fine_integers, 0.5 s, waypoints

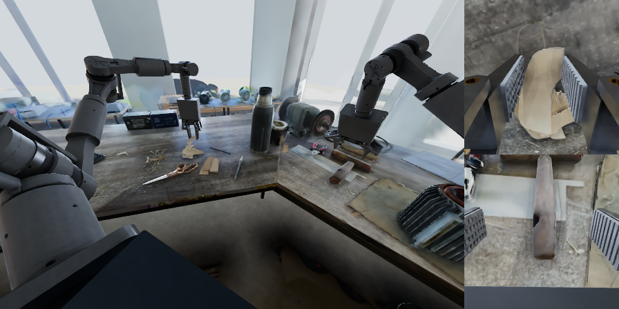R 669 -119 137, 47 -18 -86, -36 -93 0, 81. L 602 565 53, 0 0 -100, 34 -94 -1, 31. Base. Head 29 35. Camera 48 27 460, 72 39 -58, 48 -88 0
66926,-11900,13676,28948,-5388,7798,8060,60231,56470,5309,-30894,-5429,29,3134,0,0,0,5026,6195

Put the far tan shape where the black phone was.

66926,-11896,13677,28953,-5378,7801,8060,46521,71065,5768,-29487,-10916,157,2526,1,-1,-7,5012,6181
